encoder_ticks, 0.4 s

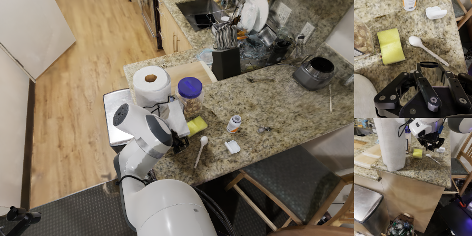R joints -9 -11 56 -128 -27 115 -71, 407 278 106, 33 -45 -83, -78 -63 3, 37. Camera 102 179 804, 49 21 -85, 39 -92 0
1949,1926,2681,587,1742,3358,1240,37

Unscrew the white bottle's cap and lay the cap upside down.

2003,2164,2818,604,1375,3145,1554,0
